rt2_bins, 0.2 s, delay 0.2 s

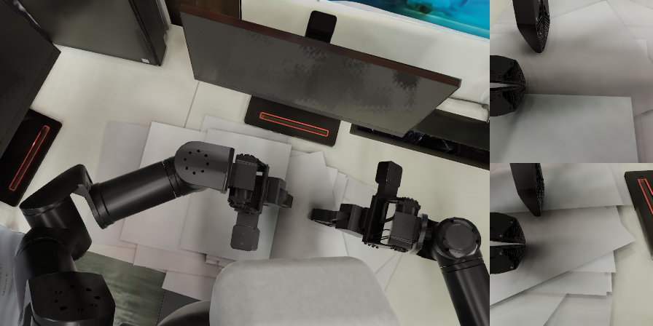R 290 -74 26, 3 58 -82, -4 -81 -58, 0. L 306 -4 28, 1 -38 -93, -2 93 -38, 0. Camera 146 54 1129, 21 5 -98, 22 -98 0

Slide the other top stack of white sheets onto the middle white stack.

0 128 128 128 128 128 128 255 128 141 128 128 128 128 255
